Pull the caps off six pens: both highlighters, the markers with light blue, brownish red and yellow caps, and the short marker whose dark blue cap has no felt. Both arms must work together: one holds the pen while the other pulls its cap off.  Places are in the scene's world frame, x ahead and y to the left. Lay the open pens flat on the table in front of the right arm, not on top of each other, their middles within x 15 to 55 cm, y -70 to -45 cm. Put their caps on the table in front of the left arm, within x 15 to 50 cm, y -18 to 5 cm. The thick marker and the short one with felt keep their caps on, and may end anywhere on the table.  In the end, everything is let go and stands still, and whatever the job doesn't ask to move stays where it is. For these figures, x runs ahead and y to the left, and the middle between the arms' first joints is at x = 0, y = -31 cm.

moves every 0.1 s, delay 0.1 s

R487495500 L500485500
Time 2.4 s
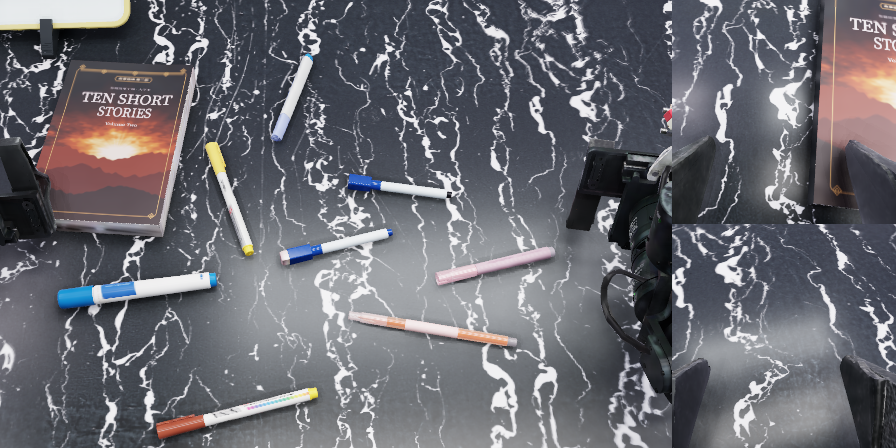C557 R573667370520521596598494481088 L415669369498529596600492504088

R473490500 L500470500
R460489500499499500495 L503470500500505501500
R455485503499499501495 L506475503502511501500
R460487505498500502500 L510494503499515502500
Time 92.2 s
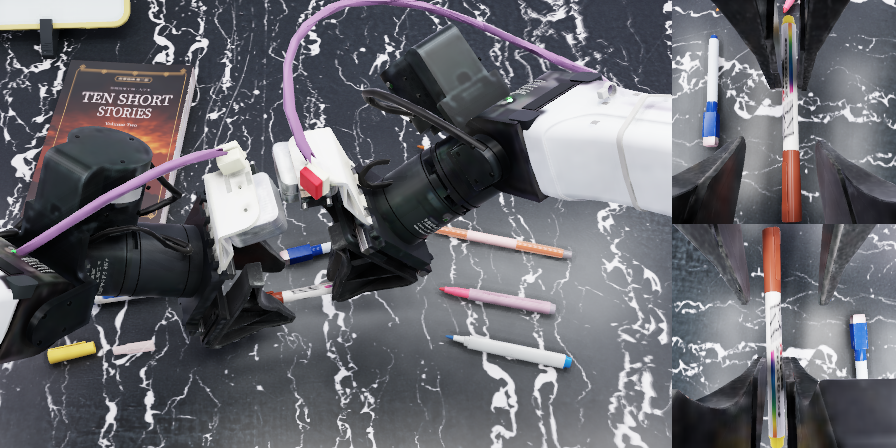C557 R496663335425564481477502597009 L488662334589541521523502403048

R506505504501503496492 L492512494496499503500
R505504503501502496492 L494509494497500503500
R505503502500502497492 L496506496497500502500
R504502500 L497504497
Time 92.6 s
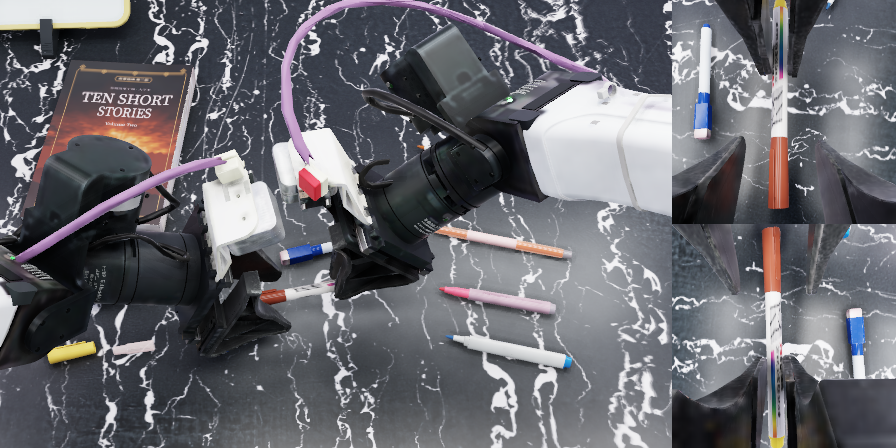C557 R496664336426566483478500598009 L487664333588542521523500403048

R502501499 L498503498
R501501498 L498502499
hold
hold
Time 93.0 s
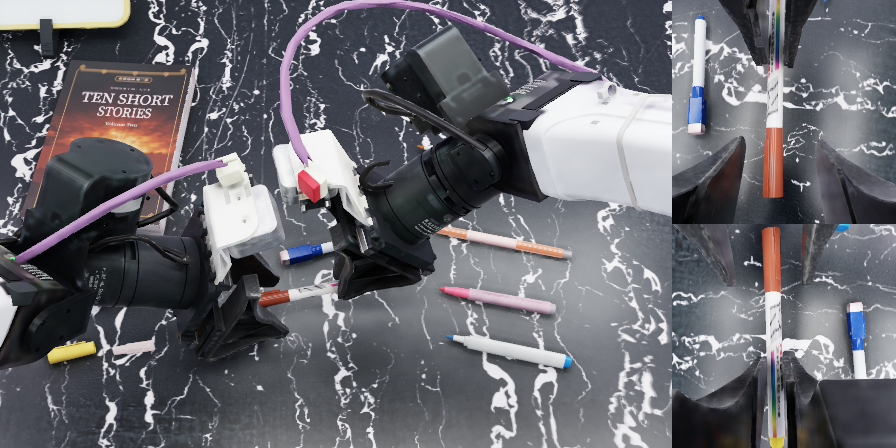C557 R497664336427567484479501598009 L486665332588544520523498403048

hold
hold
hold
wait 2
L501499499501500500460
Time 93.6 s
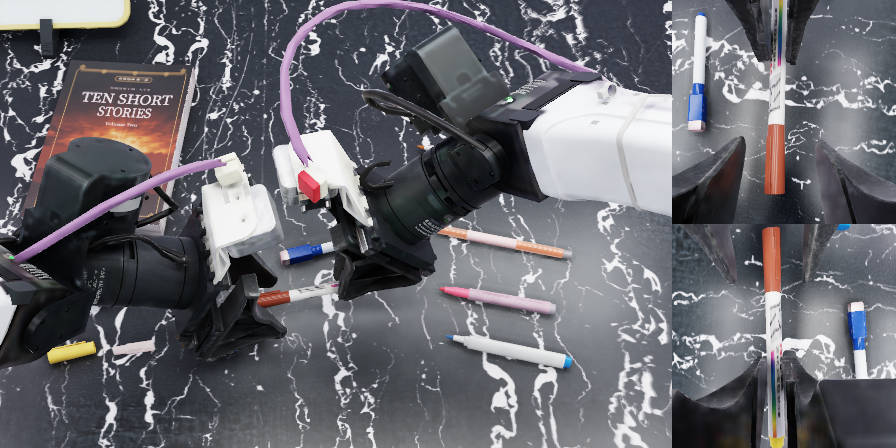C557 R497664336427567483479501598009 L486666332588544520523498403048

L501499499501500500460
L501499500501500500464
L501500499500501499490
L501500499500500499491
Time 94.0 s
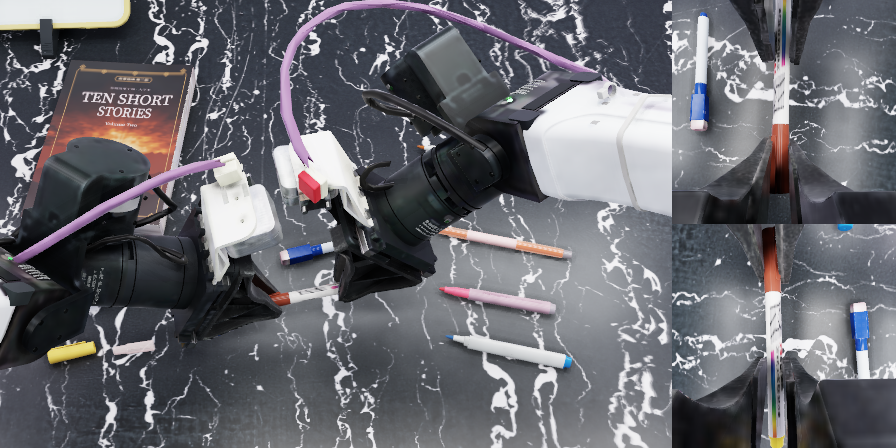C557 R497664335427567483478502598009 L486665332587544521523499403010

L501500499500500500491
R502499502501501499492 L499500498
R504499503501502498492 L497500498498499501491
R507500504501504496492 L493501497497498502491
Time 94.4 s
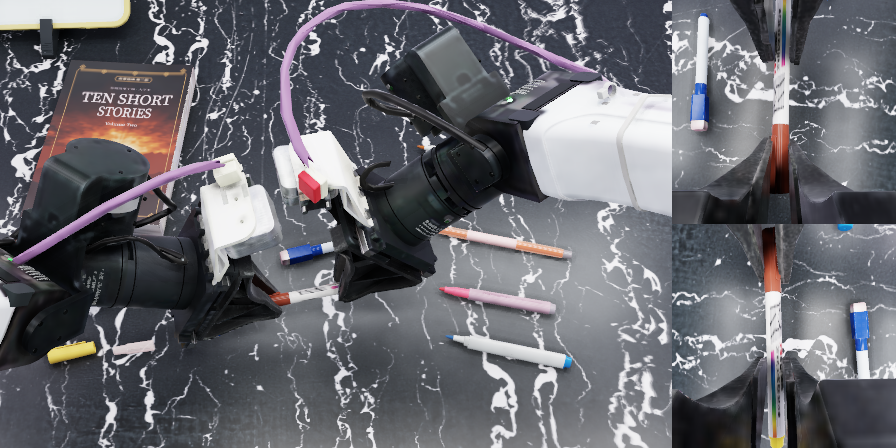C557 R497664335427567483478502598009 L486665332588544521523499403010

R510500505501505494492 L491501496496498503491
R513500507502506492492 L489502496496497504491
R516500508502507490492 L488503496495496505491
R521502509503509488492 L486505495494496506491
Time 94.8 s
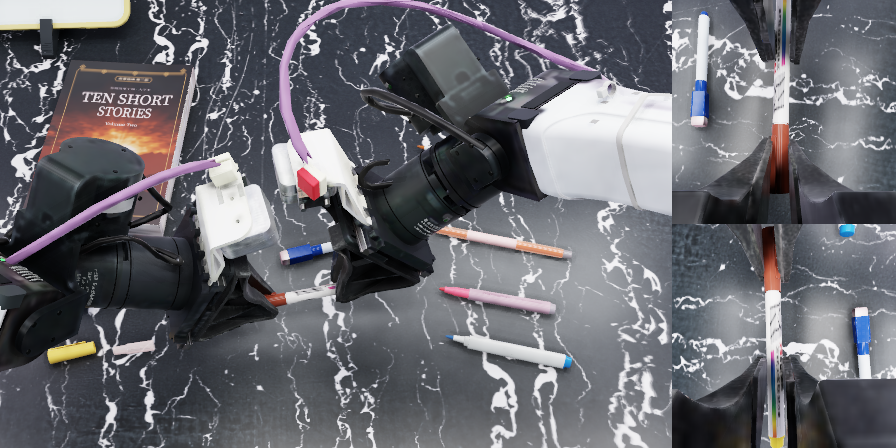C557 R496663335427566482478503598009 L485664332587544521524499403010

R525503511503511486492 L484507494493495507491
R531505513503511484492 L479509493492495507491
R537507515504512483492 L474512492491495508491
R545508519504513486492 L463511493492493506491
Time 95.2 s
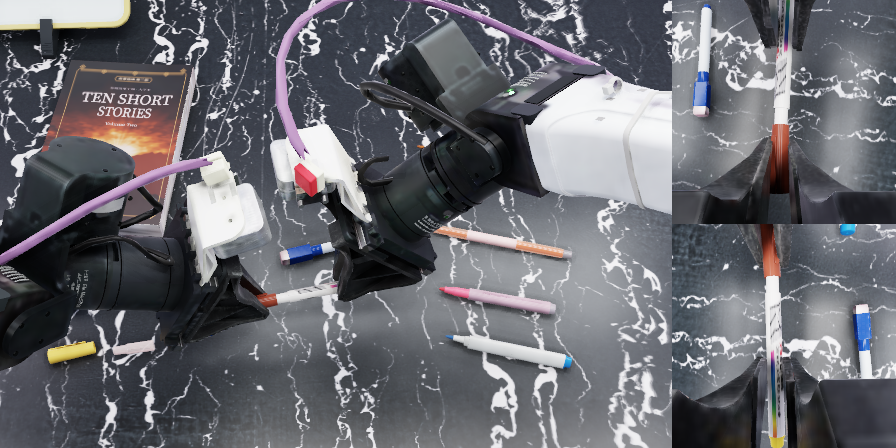C557 R498663335429569483481504598009 L482663331585547523527498404010

R547505519504512492492 L457507491495493503491
R544501514503510497492 L455504491498494501491
R539501512502507499492 L454502490499494500491
R534502514501506501492 L456503488498496500491
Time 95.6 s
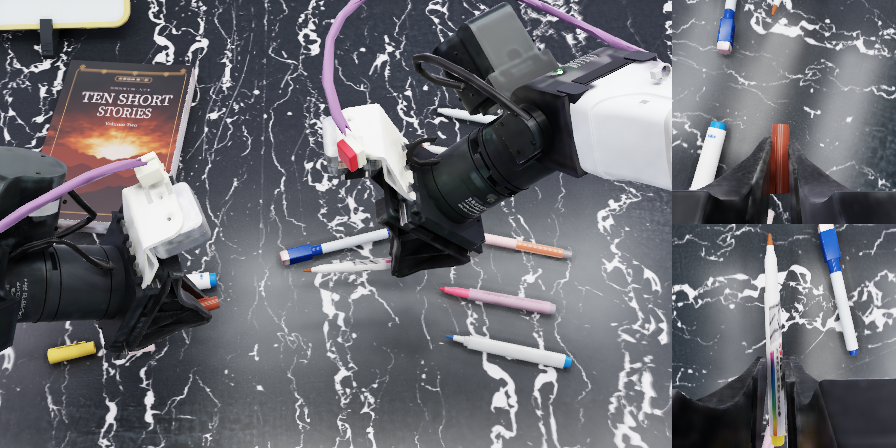C557 R510664342433575495495502600009 L469664331581549532538497407010

R530502516501504502492 L458505486497497500491
R529502516500504503492 L458506484497497500491
R527503516499503504492 L459507482497498499491
R524503515499503504492 L460507481497499498491
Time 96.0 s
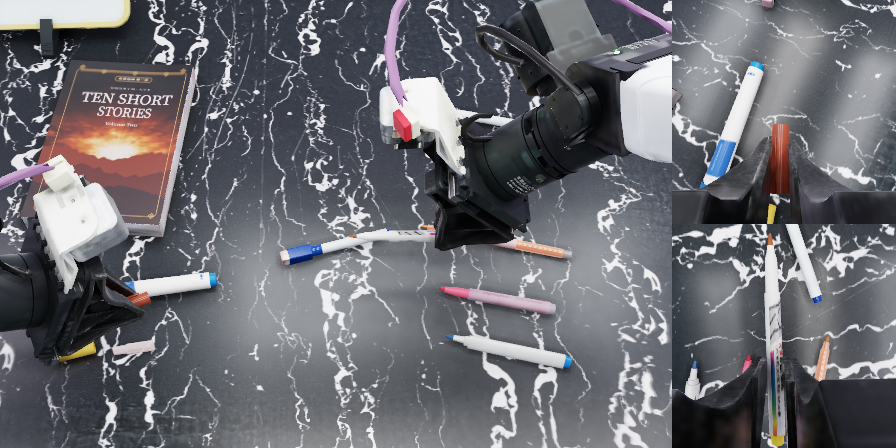C557 R520664350433574503504500600009 L454663331577548542548500412010

R523502518499503505492 L461506480497499497491
R521499521500503506492 L463504479497500496491
R520497522500503506492 L466499481498501496491
R521498522500503506492 L467493485501501495491
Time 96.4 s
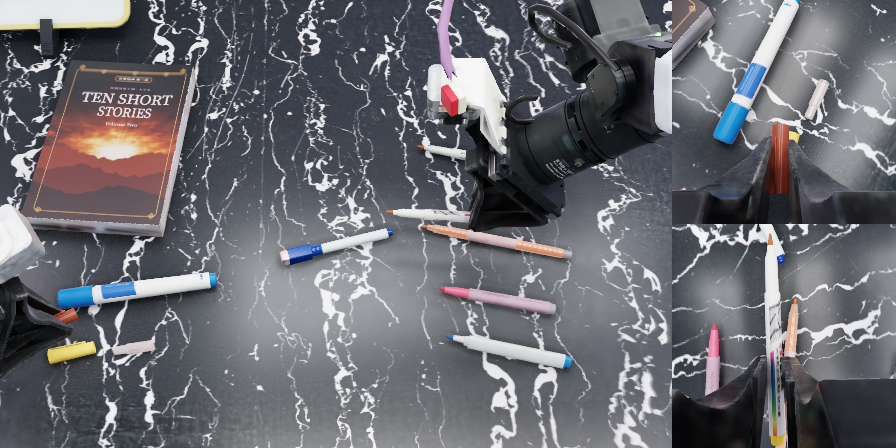C557 R529666357432573508512500599009 L438666328572549549557500418010

R521499521500503506492 L468490487503501495491
R520499520500503506492 L469489487504501494491
R515507515500504507492 L477498488505499494491
R510516510500505507492 L484506491506497494491
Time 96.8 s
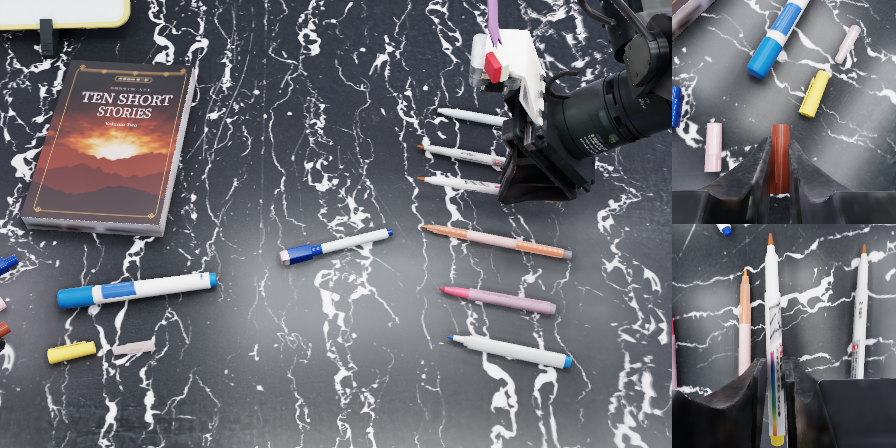C557 R537666364430571513519500598009 L424667325569549554562499422010

R503522505500503507492 L495512493506499494491
R499526501500501505492 L503514496505500495491
R497526498499500505492 L507515498503501494491
R497522498500500504492 L506513501503501496491
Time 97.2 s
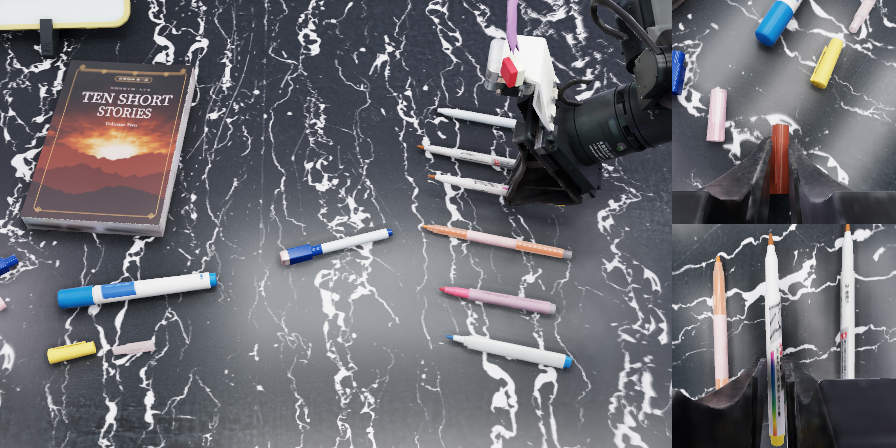C557 R539672367429569516522500598009 L421672323569546556563500423010

R497520498500500504492 L504511502502500496491
R497519498500500504492 L503511502502499496491
R497516497499500504518 L504508501501499495517
R498513496499500503518 L504507500501499495517
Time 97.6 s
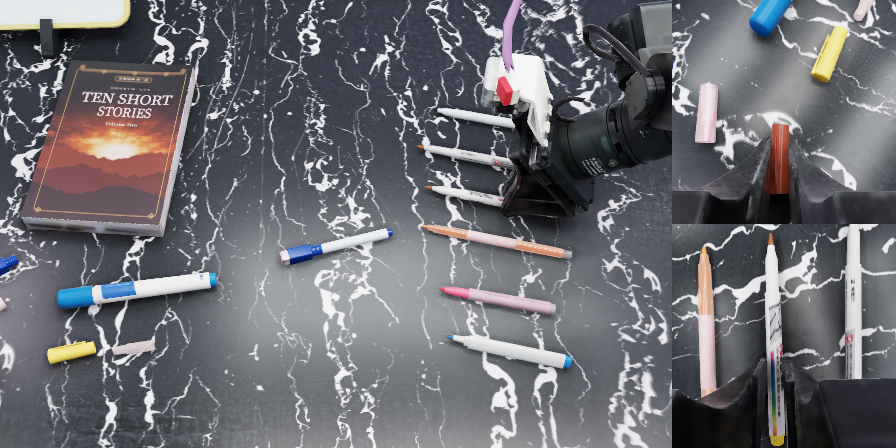C557 R539677367429568517522499598009 L421676323570544557563501422010

R498488494498500503516 L503483498499500497515
R499464491496500502500 L504460494497501498500
R508450489496500502521 L504451493496501499521
R517437490498500502521 L504449495496501497521
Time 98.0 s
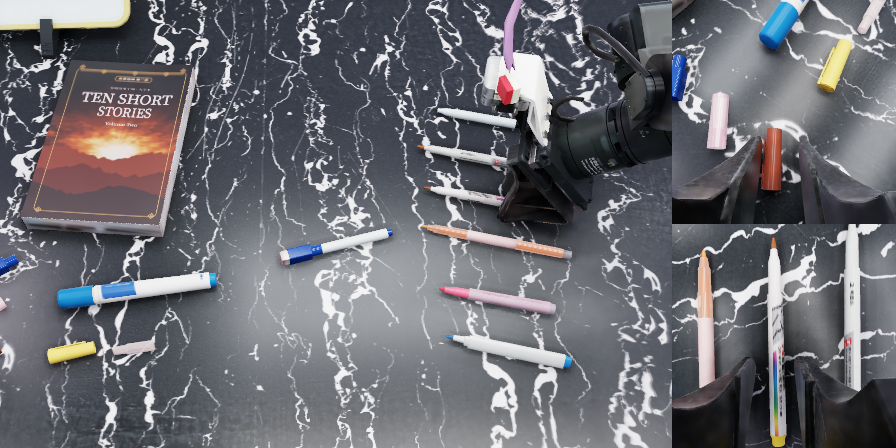C557 R538675368428567516522500598028 L420671325568542560564506423028

R526447488500500502536 L509464490492500493536
R528467482498499502522 L512476488490500490522
R523484478496497503515 L511482489491500491515
R513491481496496503500 L508485492493501493500
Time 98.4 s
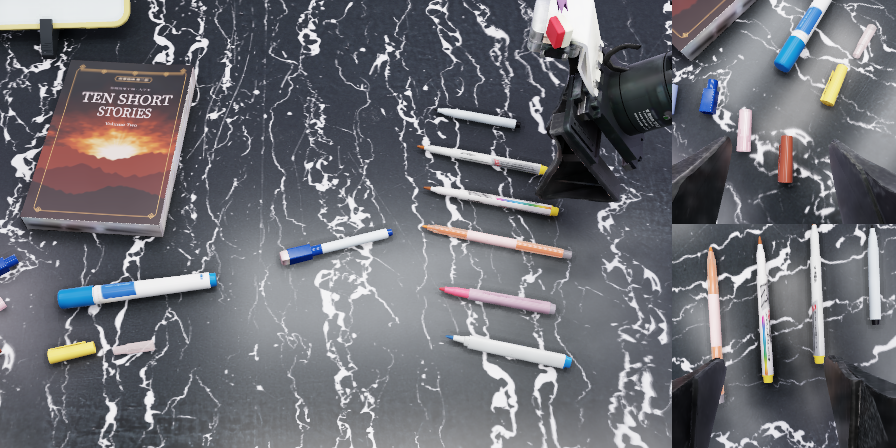C557 R547661368429568519525498597066 L420661325568542560563507423067

R509489486498496503521 L506486494494501495521
R507488490500496503521 L505487495495500495521
R507489491500497503515 L504487496495500496515
R508490492500498504500 L504487496495500496500
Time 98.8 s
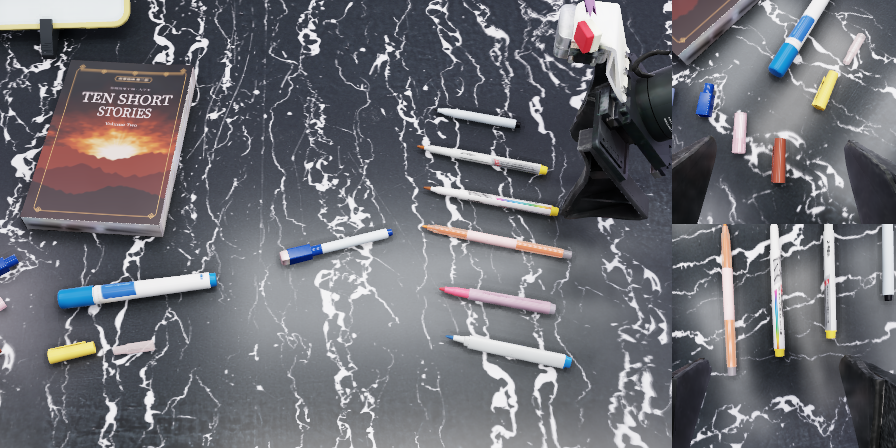C557 R551660365429568517524501597087 L421659324569542559563505423087

R506490493500498504500 L504487496495500496500
R506490493500498504500 L504488496495500495500
R505490494500498504500 L504489495495500495500
R504491494500498504500 L504490495495500495500
